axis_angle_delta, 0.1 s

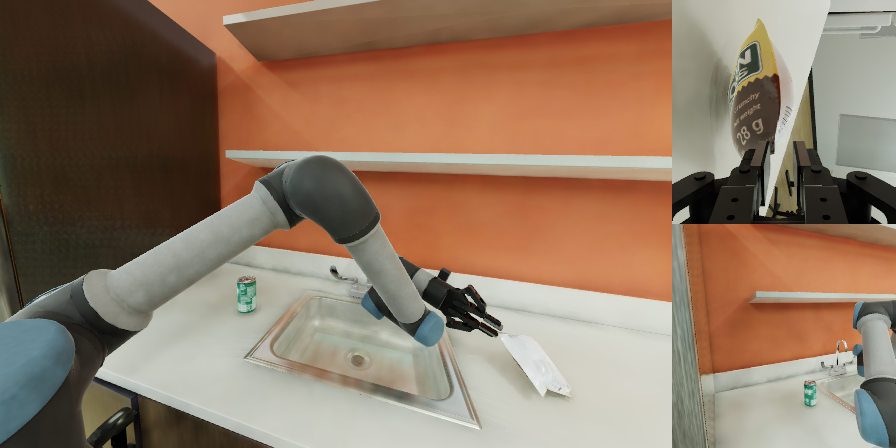R 485 -578 96, -42 -87 -27, -12 -25 96, 15. Camera -63 -344 394, 95 28 -16, 29 -96 5

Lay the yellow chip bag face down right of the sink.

position: -0.1 0.1 -0.3; rotation: 0.57 0.82 0.00 0.7; gripper: 5.7
